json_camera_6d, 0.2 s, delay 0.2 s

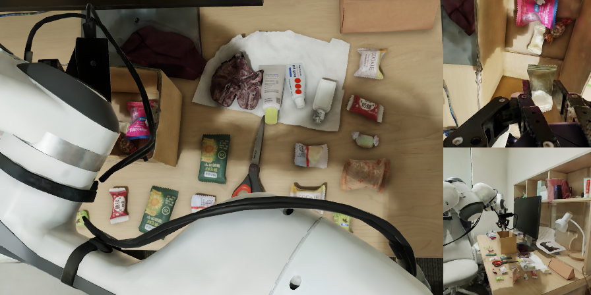R -238 -56 733, -1 -1 100, 5 100 1, 31. Camera 868, -15 -17 -97
{"arm": {"position": [-0.238, -0.056, 0.733], "rotation": [0.999, -0.046, 0.011, 0.046, 0.999, 0.010], "gripper": 0.031}}

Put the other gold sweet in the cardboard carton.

{"arm": {"position": [-0.235, -0.055, 0.732], "rotation": [0.999, -0.047, 0.012, 0.047, 0.999, 0.010], "gripper": 0.049}}
